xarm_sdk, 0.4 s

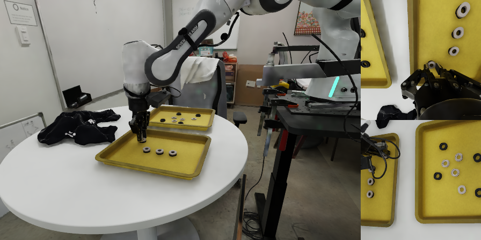R 698 262 21, 0 0 -100, 4 100 0, 25. Camera 403 872 342, 21 -91 -36, -97 -22 -1
arm.set_servo_cartesian([698.2, 262.3, 20.9, -179.9, 0.0, 177.6])
arm.set_gripper_position(257)

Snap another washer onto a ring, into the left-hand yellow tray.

arm.set_servo_cartesian([694.7, 265.9, 20.0, -179.8, -0.1, 178.1])
arm.set_gripper_position(387)
